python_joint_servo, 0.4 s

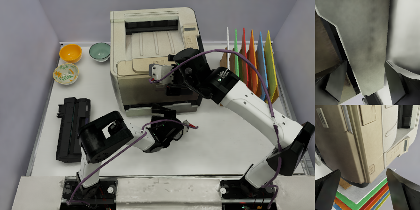R joints 46 91 96 -46 18 -55, 343 -47 298, 71 34 -62, 68 -10 72, 79. L joints -60 110 46 23 -49 57, 320 49 48, 90 -6 -43, -43 4 -90, 65. Camera -167 46 958, 50 0 -87, 0 -100 0
right.servo_j([0.807, 1.580, 1.684, -0.806, 0.313, -0.955])
right.gripper.move(0.079)
left.servo_j([-1.050, 1.919, 0.794, 0.406, -0.852, 1.001])
left.gripper.move(0.065)

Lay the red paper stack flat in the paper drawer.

right.servo_j([0.481, 1.658, 1.935, -1.008, 0.330, -0.480])
right.gripper.move(0.039)
left.servo_j([-1.390, 1.741, 0.666, -0.050, -0.928, 0.598])
left.gripper.move(0.063)
